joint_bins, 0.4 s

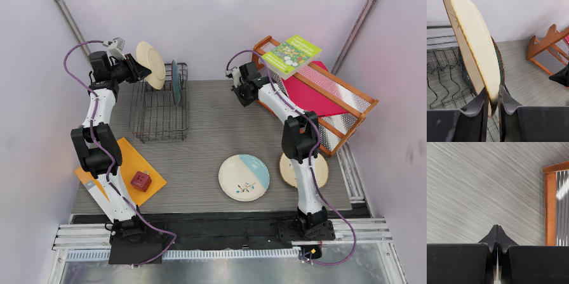R joints 21 131 119 -41 -1 -16, 531 -110 118, 54 23 -81, 56 -82 14, 0. L joints 10 116 102 -5 44 -17, 569 281 281, 80 -56 -23, -40 -77 49, 9. Camera -194 16 980, 52 1 -85, -2 -100 -2

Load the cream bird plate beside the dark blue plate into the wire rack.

128 128 128 128 128 128 0 128 128 124 133 128 127 0
